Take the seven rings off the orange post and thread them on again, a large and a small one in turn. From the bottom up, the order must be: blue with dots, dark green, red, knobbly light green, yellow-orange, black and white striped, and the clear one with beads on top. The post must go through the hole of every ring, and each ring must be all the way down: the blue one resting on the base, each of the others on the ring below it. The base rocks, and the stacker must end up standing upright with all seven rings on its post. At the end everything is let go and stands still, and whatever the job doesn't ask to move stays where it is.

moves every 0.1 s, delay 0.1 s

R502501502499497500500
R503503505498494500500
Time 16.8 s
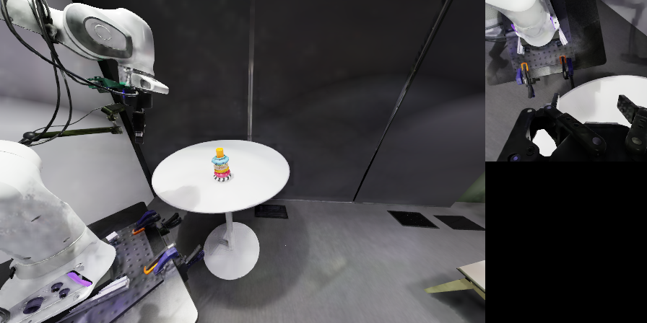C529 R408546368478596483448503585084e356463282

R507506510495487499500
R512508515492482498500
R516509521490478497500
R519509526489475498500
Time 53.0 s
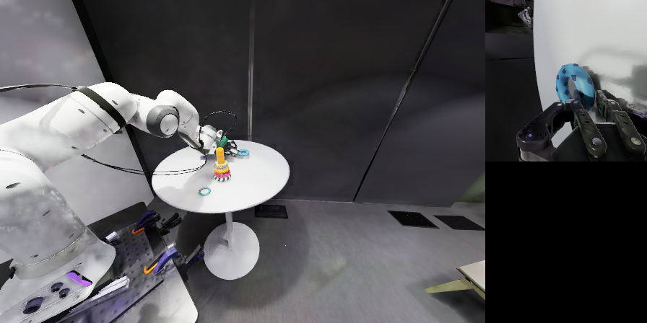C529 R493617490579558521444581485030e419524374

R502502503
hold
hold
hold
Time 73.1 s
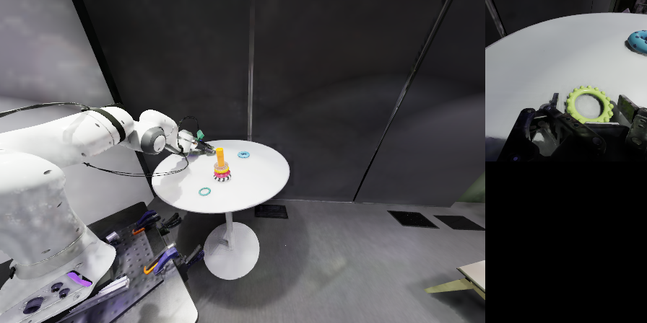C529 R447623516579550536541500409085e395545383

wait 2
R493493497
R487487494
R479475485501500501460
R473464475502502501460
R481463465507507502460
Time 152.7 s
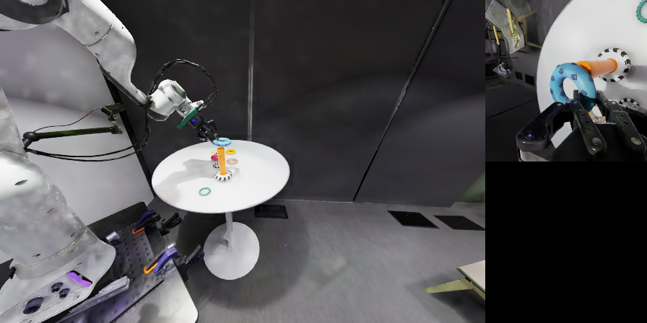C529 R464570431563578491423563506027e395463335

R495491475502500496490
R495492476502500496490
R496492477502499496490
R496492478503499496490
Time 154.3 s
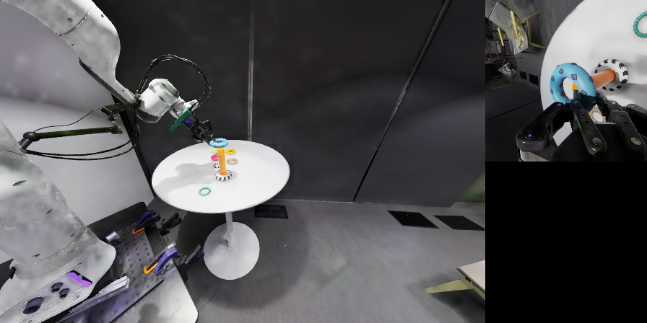C529 R462568422565576493425565508027e391460326

R502502503
R502501503
R501501503
R501502503
R501501503
R501501503
R501501503
R501501503
R501500503
R501500502
hold
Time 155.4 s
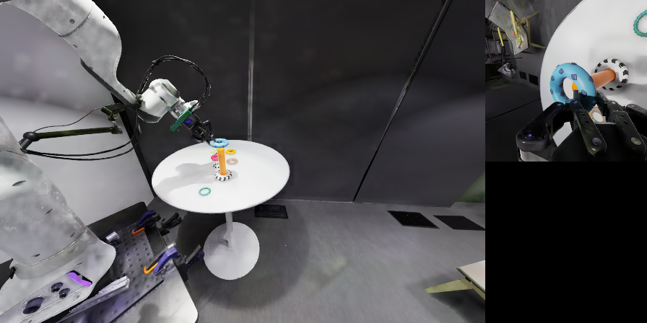C529 R462569422565576493425565508027e391460327

hold
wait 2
R500504501
R501509503
R501515504
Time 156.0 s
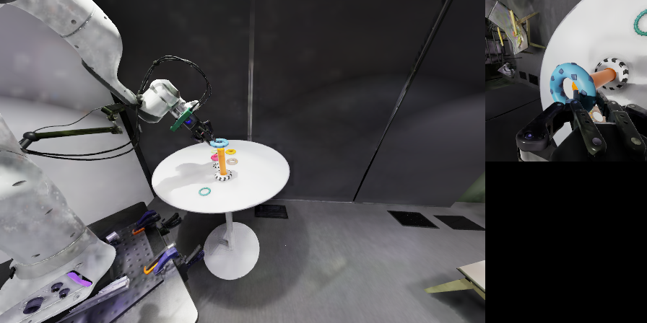C529 R462569423565576493425565508027e391460328

R502518505
R501520504
R501520504
R501520503
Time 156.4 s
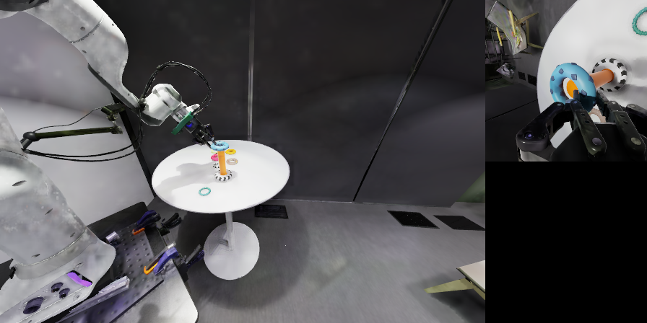C529 R462574423565576493424565507027e393461330

R501519503
R501528503
R502537503
R502546502
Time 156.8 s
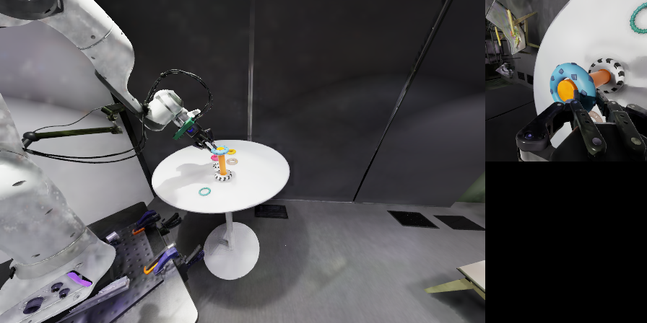C529 R462581424565576493425565507027e395463334

R502551502
R502545503
R502542504
R502537505
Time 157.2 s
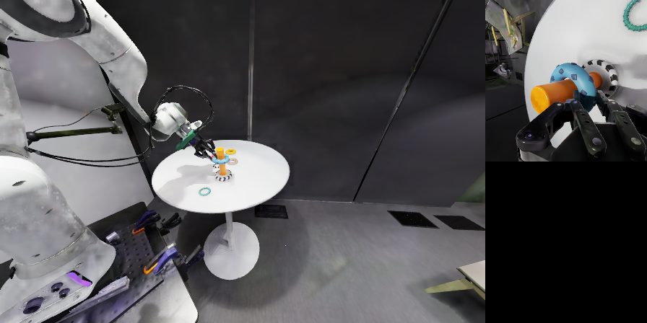C529 R462595423565576492424565507027e399467341

R502534504
R501528504
R501523504
R501518504
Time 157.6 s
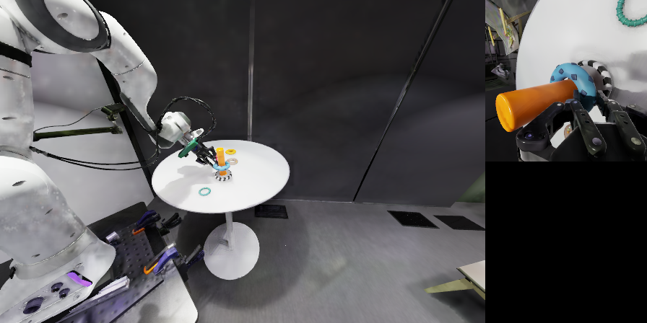C529 R462605424564576492424565507027e402472347

R501515503
R500512503
R500511503
R500508503
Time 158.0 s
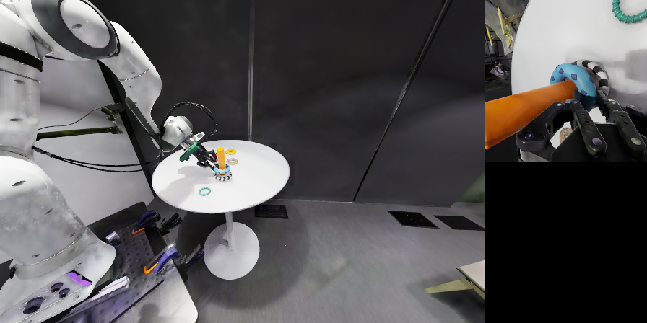C529 R462610424564576492424565508027e404474349

R500508502
R500508502
R500507502
R500505502
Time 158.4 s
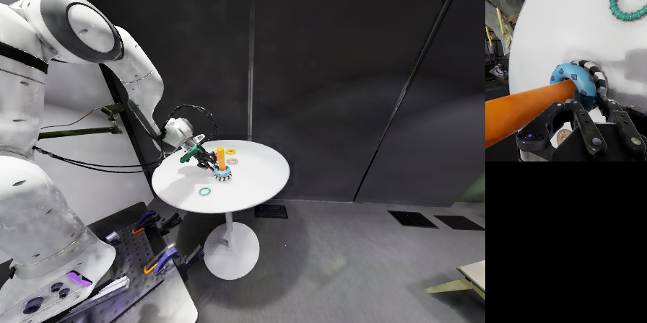C529 R462612424564576492424565508027e405475351

R500502502
hold
hold
R500499501501499499514
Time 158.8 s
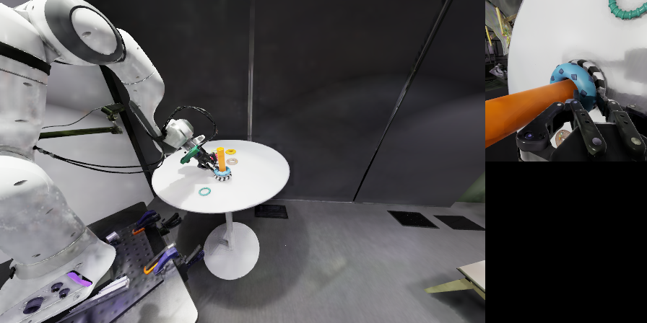C529 R462613425564576493424565508027e405476352

R500500500500499499506
R500500499500500500506
hold
hold
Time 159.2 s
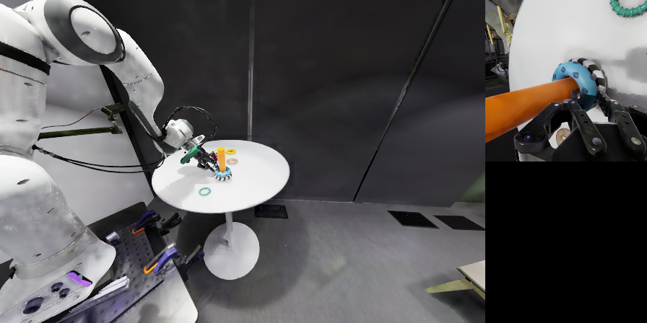C529 R462613425565576493425566508033e404476352

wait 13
R493492500
R488484500
R478472498498498500540
R470461494495496499540
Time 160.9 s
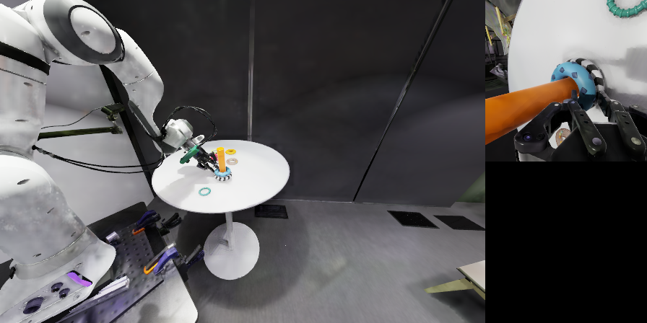C529 R461613425564576493424565509035e404475351

R472463487489491497540
R477468482483486496540
R482477476479484496532
R485484474477483496524
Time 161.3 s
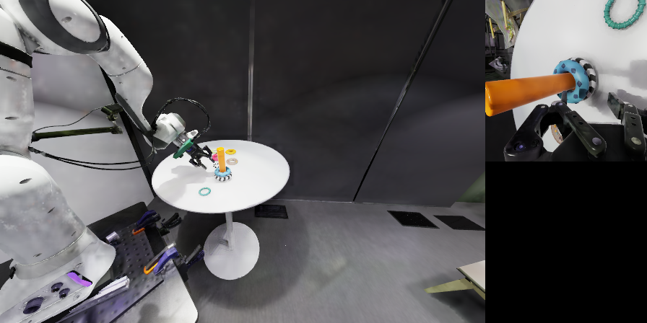C529 R454605424566575492425566496065e400471347

R487487473476482496515
R486487474476482496507
R487487475477482496500
R488486476477481495500
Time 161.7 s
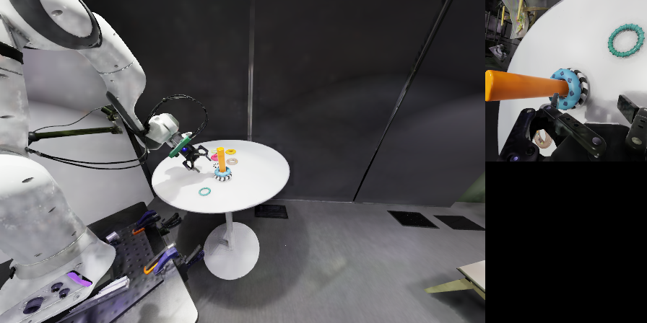C529 R450604417569572488429563468085e397469346

R489487476477481495500
R490487477477480495500
R492488478477479494500
R493489479478479494500
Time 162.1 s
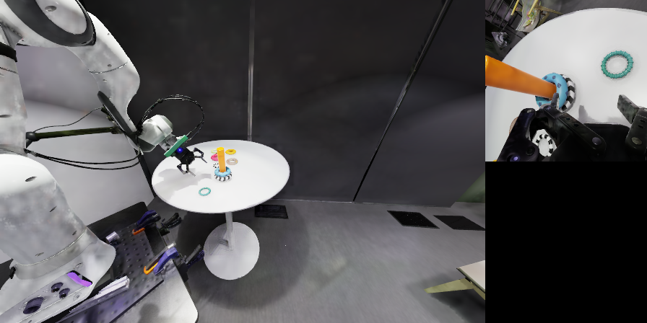C529 R446605410572568484437553443085e395468344

R494490480478479494500
R495491480478479494500
R496493481478479494500
R496494481478479494500
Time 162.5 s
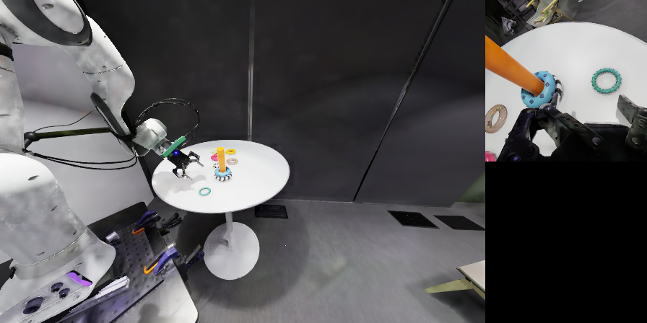C529 R443606403576562483451539422085e393468344

R496495482478479494500
R496496484479479494500
R498494490485484495500
R499494492487485495500
